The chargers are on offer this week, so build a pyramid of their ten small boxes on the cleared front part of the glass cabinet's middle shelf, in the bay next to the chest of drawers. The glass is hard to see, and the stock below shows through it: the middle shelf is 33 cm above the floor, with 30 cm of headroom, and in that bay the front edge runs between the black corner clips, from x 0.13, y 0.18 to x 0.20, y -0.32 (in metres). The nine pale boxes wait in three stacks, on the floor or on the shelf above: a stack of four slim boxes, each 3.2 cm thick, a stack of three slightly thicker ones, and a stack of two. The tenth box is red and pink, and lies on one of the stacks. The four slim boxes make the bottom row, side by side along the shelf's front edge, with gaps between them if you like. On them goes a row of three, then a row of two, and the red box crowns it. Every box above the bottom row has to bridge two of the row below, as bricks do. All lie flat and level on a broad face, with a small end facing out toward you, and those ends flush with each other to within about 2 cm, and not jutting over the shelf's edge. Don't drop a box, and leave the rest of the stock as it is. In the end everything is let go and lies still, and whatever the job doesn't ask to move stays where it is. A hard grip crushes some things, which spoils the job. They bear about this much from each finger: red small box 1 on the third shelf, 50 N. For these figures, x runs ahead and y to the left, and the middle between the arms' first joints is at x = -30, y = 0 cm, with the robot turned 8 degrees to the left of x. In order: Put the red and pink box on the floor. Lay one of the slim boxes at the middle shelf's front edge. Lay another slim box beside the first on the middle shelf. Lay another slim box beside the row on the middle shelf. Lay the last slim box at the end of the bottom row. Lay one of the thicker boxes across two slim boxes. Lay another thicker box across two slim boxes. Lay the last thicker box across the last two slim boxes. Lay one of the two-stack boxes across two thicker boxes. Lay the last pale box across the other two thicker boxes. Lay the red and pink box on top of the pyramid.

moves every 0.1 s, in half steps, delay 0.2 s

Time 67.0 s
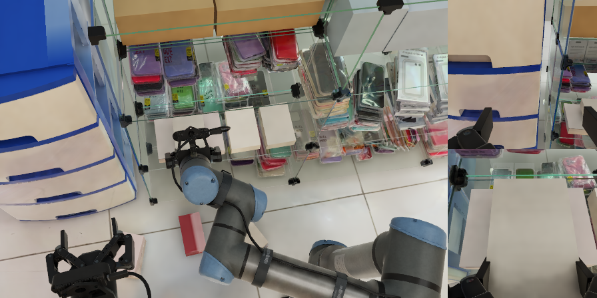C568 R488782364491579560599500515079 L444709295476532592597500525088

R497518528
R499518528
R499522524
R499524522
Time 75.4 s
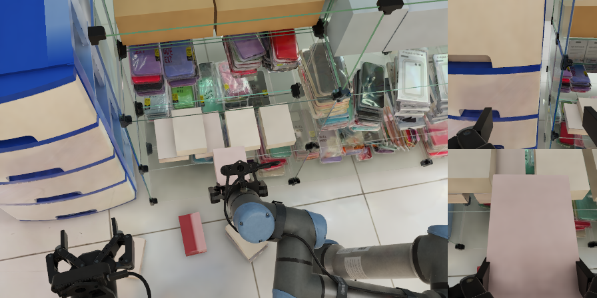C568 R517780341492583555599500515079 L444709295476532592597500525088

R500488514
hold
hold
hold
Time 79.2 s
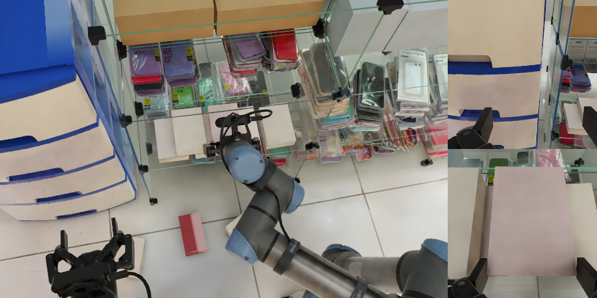C568 R514785369492583555599500515088 L444709295476532592597500525088

R510456433
R510458439
R506474465
R502488486
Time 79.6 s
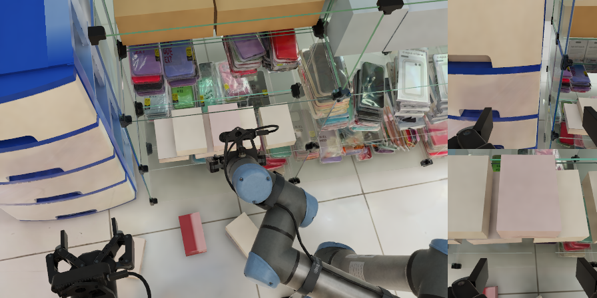C568 R516777356492583555599500515088 L444709295476532592597500525088

hold
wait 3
R486506498
R449528492496502501500
R394558479489504505500
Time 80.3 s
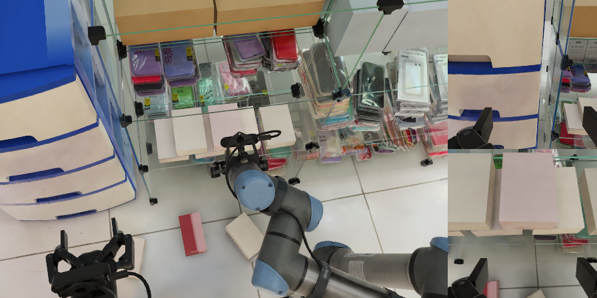C568 R516775353491583555599500515088 L444709295476532592597500525088

R342596458483506506500
R305626434481508506500
R284658407479510504500
R281686378478512501500
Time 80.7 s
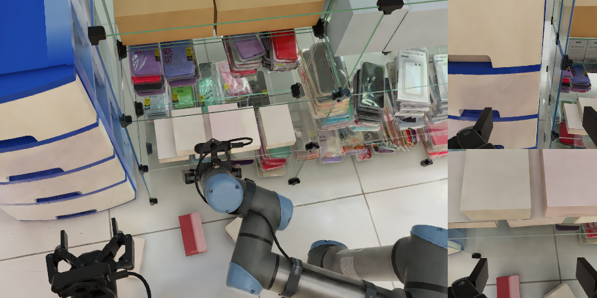C568 R495787348491587549599504513088 L444709295476532592597500525088

R362628412486508500500
R374638398486510500500
R373664371486514498500
R389648386486512496500
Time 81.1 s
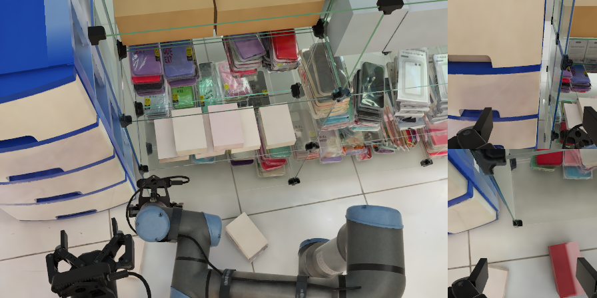C568 R462814331492592539600506506088 L444709295476532592597500525088

R414644383489510495500
R423656372490512497500
R416704330489516493500
R449676357491514493500
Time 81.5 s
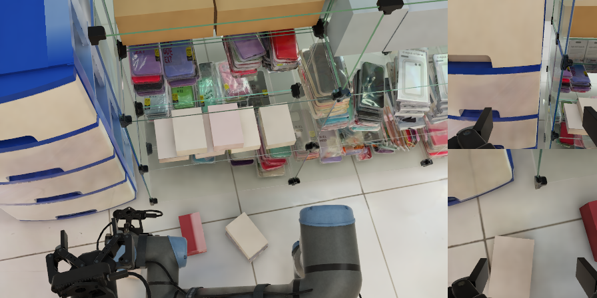C568 R443841310496595532600505498088 L444709295476532592597500525088

R472634388493510493500
R486584430496506498500
R498538469
R501512492
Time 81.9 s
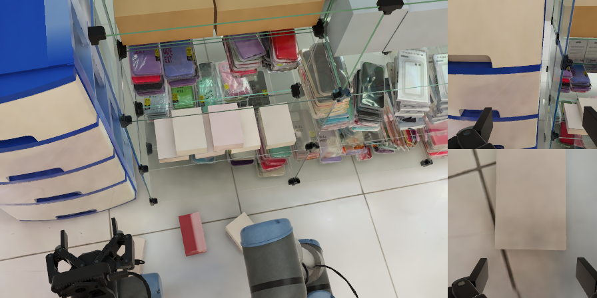C568 R433870285502596527599501490088 L444709295476532592597500525088

hold
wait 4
R500512502502500498500
R500522504
R501528510504502499500
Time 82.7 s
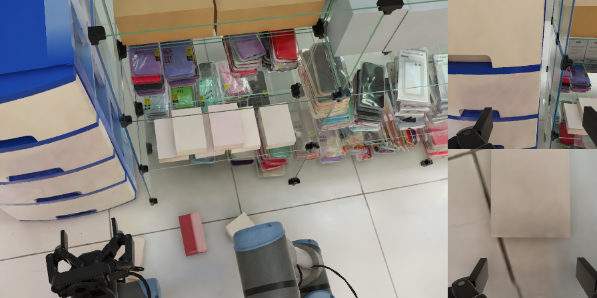C568 R433874283503596527599500489088 L444709295476532592597500525088

R500526514506502501500
R503520523510502499500
R503514529512500499500
R502506531514500498500
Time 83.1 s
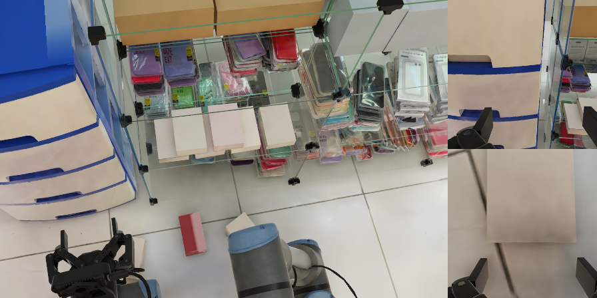C568 R433878284504595530599500488088 L444709295476532592597500525088

R504502533514500498500
R504498533514500498500
R502498532514500500500
R504500533514500498500
